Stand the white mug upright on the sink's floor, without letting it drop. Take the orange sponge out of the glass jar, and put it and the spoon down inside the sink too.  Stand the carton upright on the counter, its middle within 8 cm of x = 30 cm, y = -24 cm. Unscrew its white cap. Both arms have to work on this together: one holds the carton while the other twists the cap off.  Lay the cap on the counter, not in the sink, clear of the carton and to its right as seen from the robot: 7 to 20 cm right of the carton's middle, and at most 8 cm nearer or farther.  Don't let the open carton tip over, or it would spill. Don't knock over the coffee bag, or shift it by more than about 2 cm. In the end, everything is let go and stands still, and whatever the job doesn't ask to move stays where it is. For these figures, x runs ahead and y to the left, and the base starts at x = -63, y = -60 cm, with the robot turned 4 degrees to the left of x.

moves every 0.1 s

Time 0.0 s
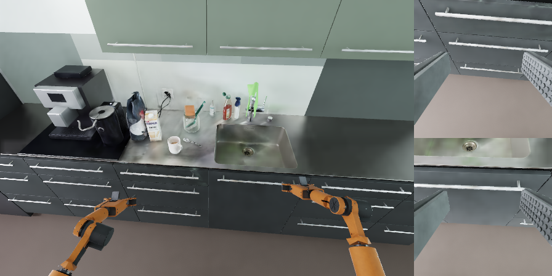C542 R598696391499569572600502500072e602651254 L406705379501568574600498501073e399653241 E500541

R487497494 B500500499
R473495488
R467494486499500500500
R479497491
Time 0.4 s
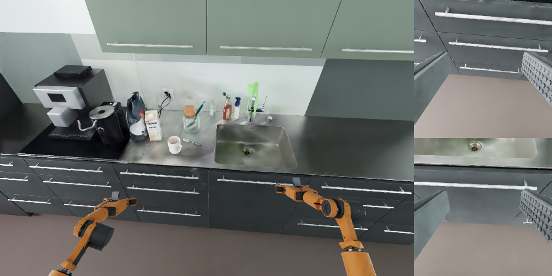C542 R589693388499569573600501500072e597651252 L406705379501568574600498501073e399653241 E500541

R479496491
R472495488
R469494487499500500500
R478496491
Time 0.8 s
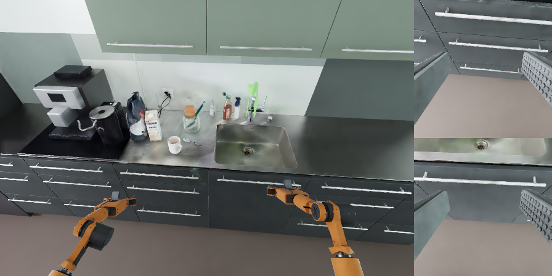C542 R579691383500569572600500500072e590652248 L406705379501568574600498501073e399653241 E500541

R483497493
R483498493
R484498493
R486498495499501500500
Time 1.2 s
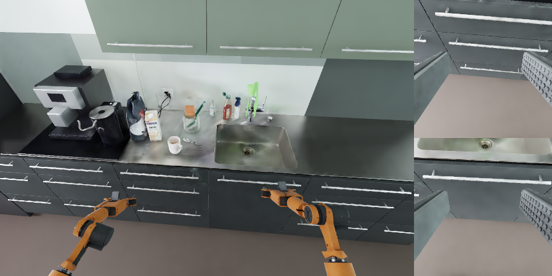C542 R572689380500569572600500500072e585652246 L406705379501568574600498501073e399653241 E500541

R490498496
R491499497
R493500498
R494500498
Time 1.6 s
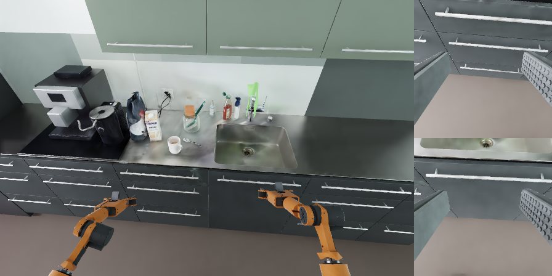C542 R569689378501570572600500500072e582652245 L406705379501568574600498501073e399653241 E500541

R495499499
R495499499
R495500499
R496500499
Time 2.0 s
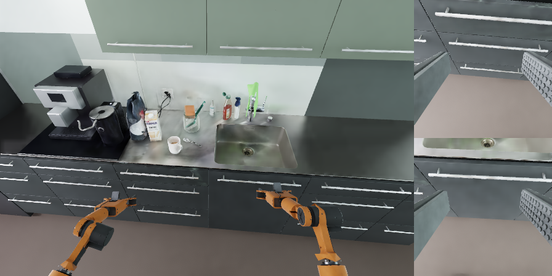C542 R567688377501570571600500500072e581652245 L406705379501568574600498501073e399653241 E500541

R498500499
hold
hold
hold
hold
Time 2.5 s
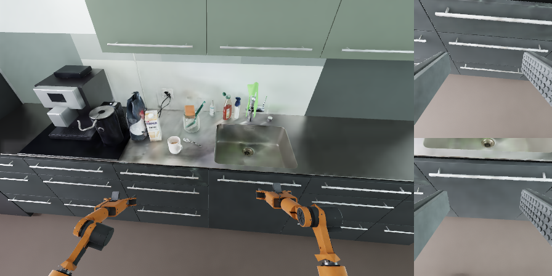C542 R566688377500570571600500499072e580652245 L406705379501568574600498501073e399653241 E500541

B505500502
B510500505
B515500507
B518500508
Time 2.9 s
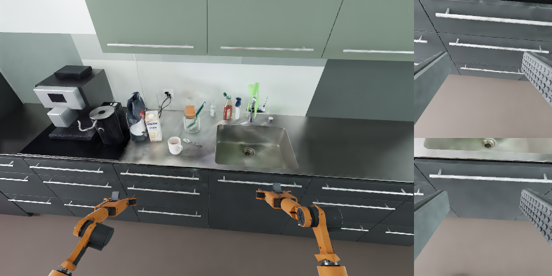C541 R567687376500570571600500499072e581650243 L407704378501568574600498501073e400651239 E500541

B519500508
B519500508
B520500509
B520500509
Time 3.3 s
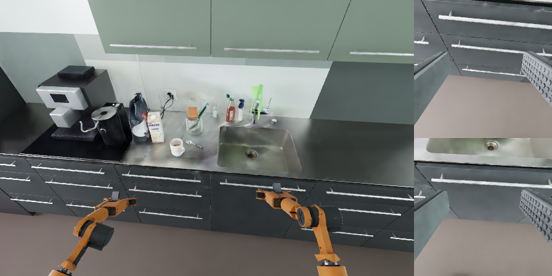C542 R562690377500570571600500500072e577654244 L402707379501568574600498501073e396655240 E500541

B520500509
B520501509
B519501509
B519501509
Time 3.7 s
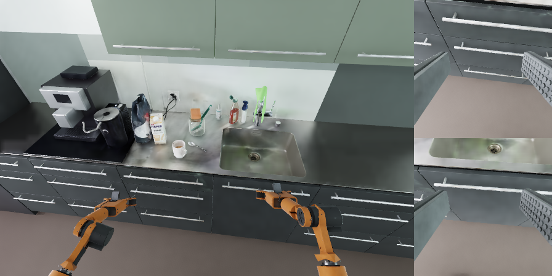C542 R566688375501570571600500499072e579651242 L406705378501568574600498500073e398652239 E500541

B519501509
B520501509
B520501509
B520501509
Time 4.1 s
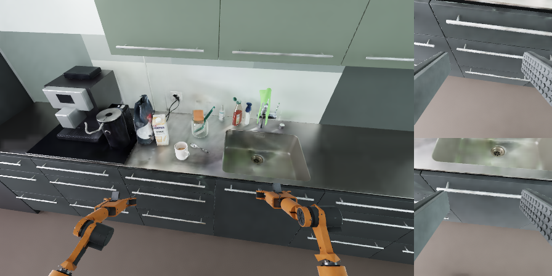C542 R566695374501570571600500499072e579659241 L406712377501568574600498500073e398660238 E500541

B520501509
B520501508
B520501509
B520501509
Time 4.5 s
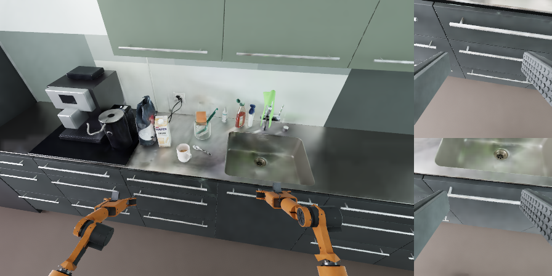C542 R566689378501570571600500499072e580653245 L406706380501568574600498501073e399654241 E500541

B519501509
B519502509
B519502508
B520502509
